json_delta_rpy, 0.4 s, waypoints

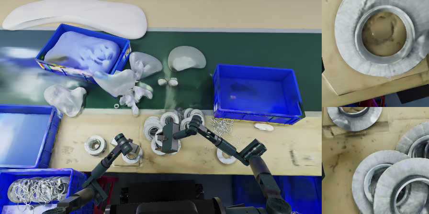R 393 12 159, 7 57 -82, 99 -13 0, 80. L 366 193 91, 1 -1 -100, -40 -91 1, 80. Camera 77 13 1282, 43 -2 -90, -5 -100 0

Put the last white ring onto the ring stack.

{"right": {"position": {"x": 2.3, "y": -16.1, "z": 4.7}, "rotation": {"roll": -0.1, "pitch": 0.0, "yaw": 0.3}}, "left": {"position": {"x": -3.3, "y": -9.2, "z": -26.4}, "rotation": {"roll": 0.5, "pitch": 0.1, "yaw": -3.0}, "grip": 0.99}}
